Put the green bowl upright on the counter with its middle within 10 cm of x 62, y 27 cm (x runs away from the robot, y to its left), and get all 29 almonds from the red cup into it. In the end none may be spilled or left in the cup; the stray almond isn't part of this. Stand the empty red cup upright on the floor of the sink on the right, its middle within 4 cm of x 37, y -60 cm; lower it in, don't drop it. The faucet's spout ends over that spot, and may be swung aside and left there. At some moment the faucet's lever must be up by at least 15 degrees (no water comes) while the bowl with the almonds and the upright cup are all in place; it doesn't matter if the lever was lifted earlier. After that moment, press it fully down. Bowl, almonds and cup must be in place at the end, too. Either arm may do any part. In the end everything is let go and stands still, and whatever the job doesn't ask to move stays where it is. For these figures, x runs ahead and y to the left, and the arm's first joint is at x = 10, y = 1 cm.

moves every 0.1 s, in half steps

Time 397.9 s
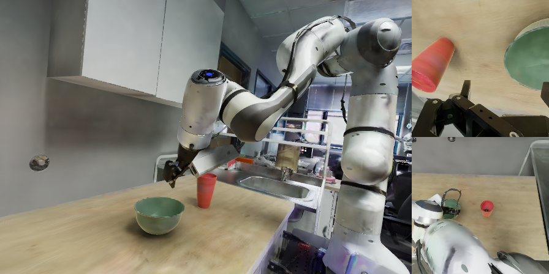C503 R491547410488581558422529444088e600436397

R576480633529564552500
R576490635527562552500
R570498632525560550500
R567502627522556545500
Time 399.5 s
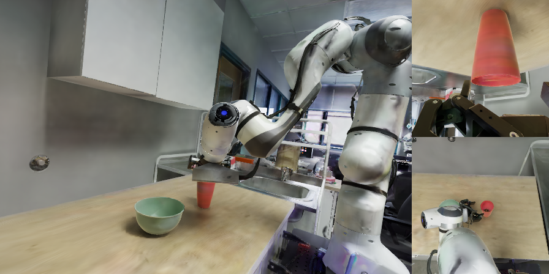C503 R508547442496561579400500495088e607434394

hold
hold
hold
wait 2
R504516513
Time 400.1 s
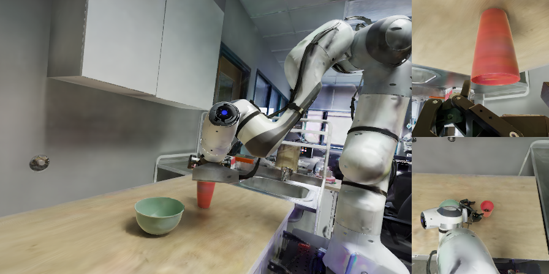C503 R508547442496561579400499495088e607434394

R505528527
R506544544
R502558553
R496564550
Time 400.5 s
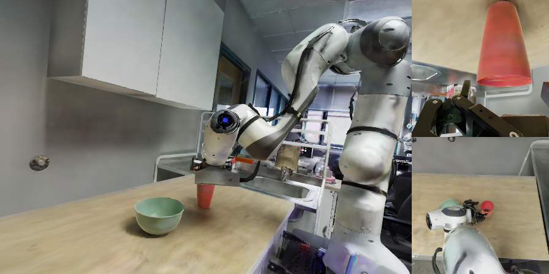C503 R511550448497559581400501495088e605435396

R491564545491498502500
R486560540491498502500
R485556538491498502500
R483550533493498503500
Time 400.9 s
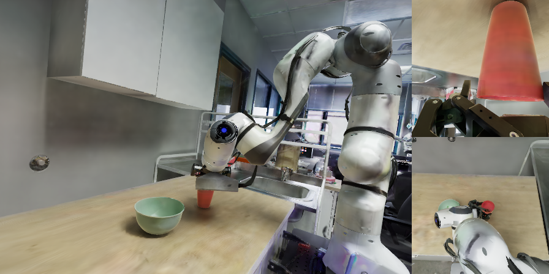C503 R511556455497559581400501495088e601436402

R480546531493498503500
R478536520491498504500
R477528512491500504500
R478520506491500504500
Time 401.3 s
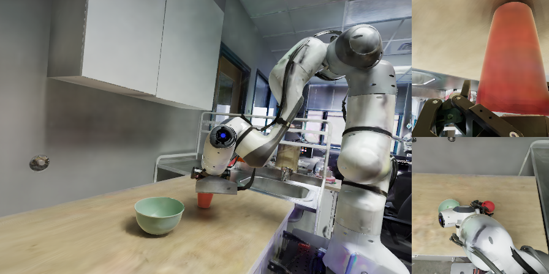C503 R511559458497559581400501495088e599436405

R479516502493498505500
R480516500493498503500
R482516501493498503500
R484514501493500503500
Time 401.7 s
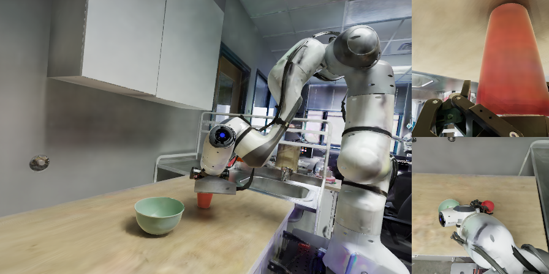C503 R510560458496560580400501495088e598437406

R487512502
R492506500
R496502497
R499498496
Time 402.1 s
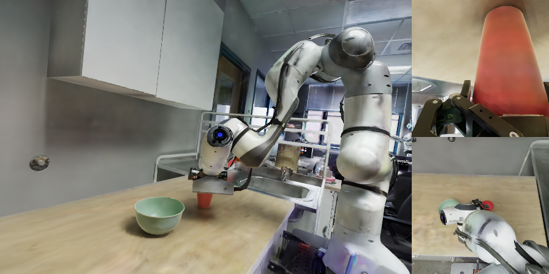C503 R509562459496562578400500495088e597437408

R501496496
R501496496
R502496498
R504496501
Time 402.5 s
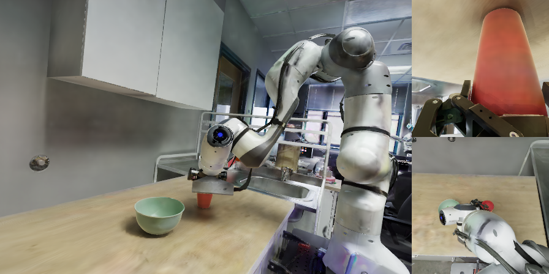C503 R508562458496562578400499495088e597437408

R504496503
R506496503
R504496501
R504496501
R504496501
R504496501
R504496501
R504496501
R504498501
R504498499
R504500499
R504500499
hold
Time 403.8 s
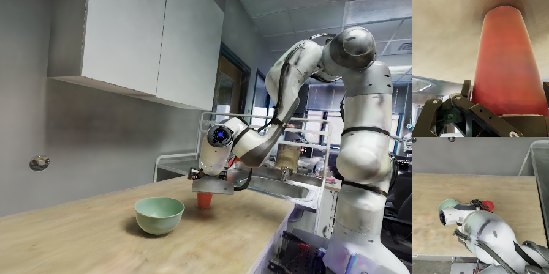C503 R509561458496562578400499495088e597437408

hold
hold
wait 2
R500500498500500500460
R500500498500500500460
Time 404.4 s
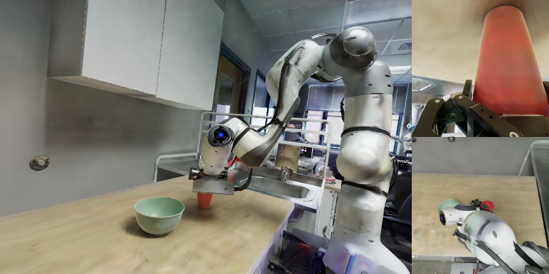C503 R509561458496562578400500495082e597437408

R500500500500500500460
R500500500500500500460
R500500500500500500460
R500500500500500500460
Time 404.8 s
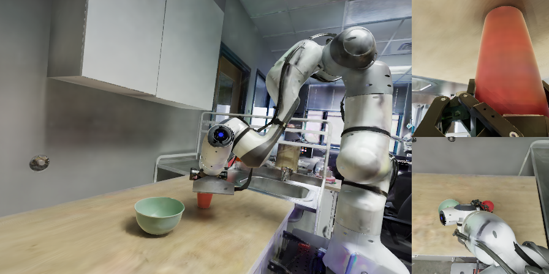C503 R509561458496562579400499495077e598437407

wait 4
R500476500
R500452498
R491436472502484480490
R480426443502468460490
R472440415504452440490
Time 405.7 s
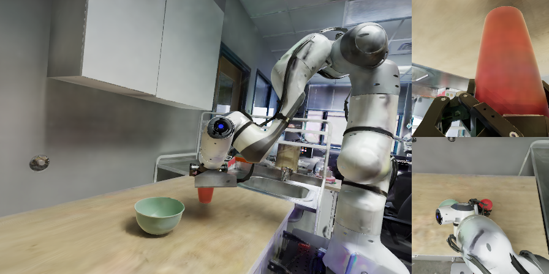C503 R508555456496561579401507489077e601436403

R466456402503444429490
R461472397503442423490
R459484398501442419490
R454490399502442417490
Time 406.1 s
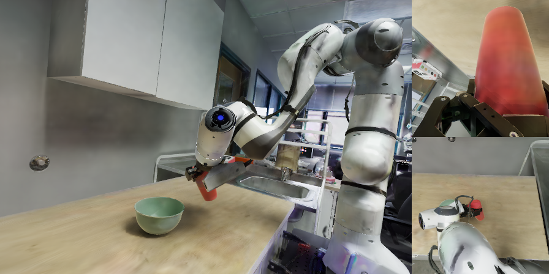C503 R504548440494559580417541463077e602435398

R450496399500442416490
R452502403499444418490
R452504409497448422490
R459508429496460436490
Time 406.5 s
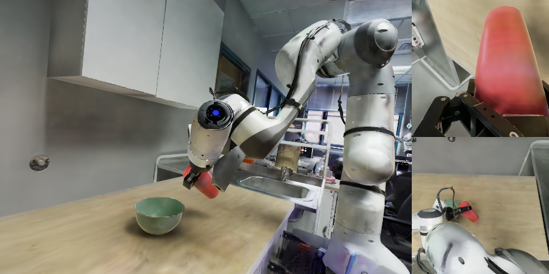C503 R499546424492558581458571444077e597437398

R466508446495472450490
R474510468494484466490
R481512484494494478490
R485510493492498486490
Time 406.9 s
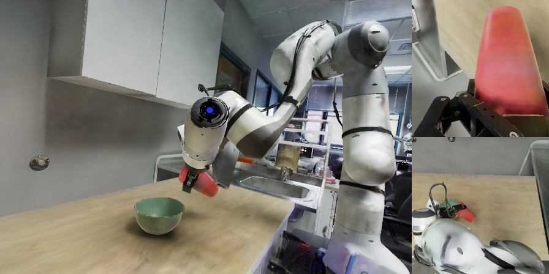C503 R496546419493559580475577441077e594438400

R487508495494502491490
R489506496493502493490
R489506496495502493490
R491506496495502495490
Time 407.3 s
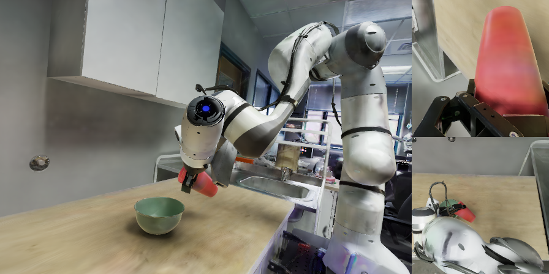C503 R496546419494560580477577440077e592439401

R493506497
R496504497
hold
hold
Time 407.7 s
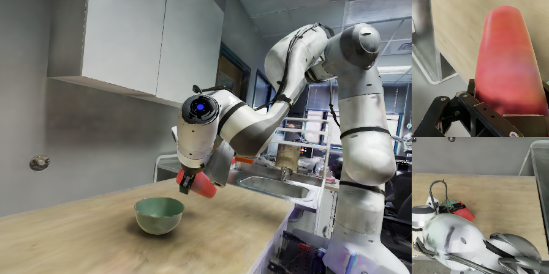C503 R495547418496562579477576439077e590439402

hold
R502496500
R502498502
R502498502
R502498502
R502498502
R502498502
R502498502
R502498502
R502498502
R502498502
R502498502
R502498502
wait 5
R494502499502492490490
R486504499502484480490
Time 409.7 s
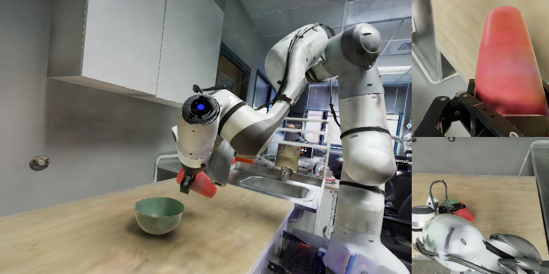C503 R495547418496561579478576439077e591439402

R470506496505472464490
R456510496506462450490
R442514493507454440490
R431520491506452436490
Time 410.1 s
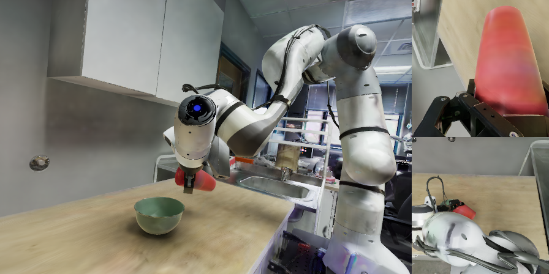C503 R492546419496560580509580441077e588441403

R431522489508454438490
R433524489507458440490
R439524490509462445490
R443524491510466449490
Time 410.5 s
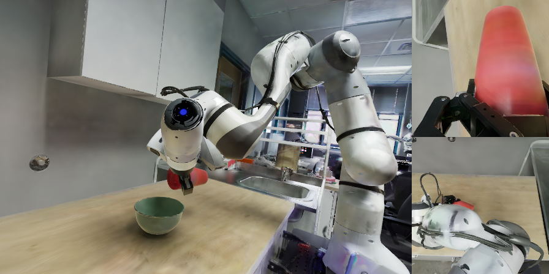C503 R487548418496558581544574449077e581445406

R447524492513468454490
R449524492515470456490
R452522493517472456490
R455520491518474459490
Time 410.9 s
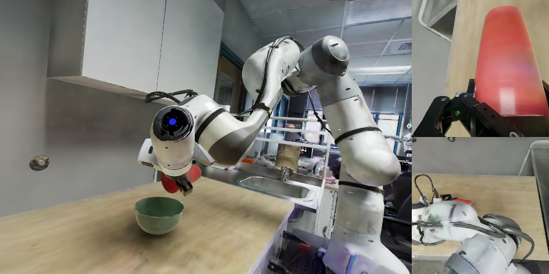C503 R483549417496553585566565462077e575449407

R457518492520476461490
R457518490521478463490
R460516488523480464490
R460516488525482466490
